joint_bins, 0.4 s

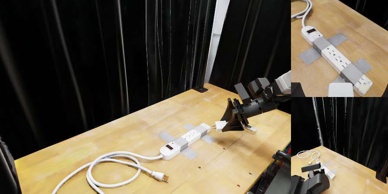R joints -31 124 67 -6 -54 -68, 429 -128 82, 65 55 -52, 71 -69 16, 38. Camera 153 521 543, 68 -57 -47, -64 -77 1

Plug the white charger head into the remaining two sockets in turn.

119 159 110 201 102 165 0
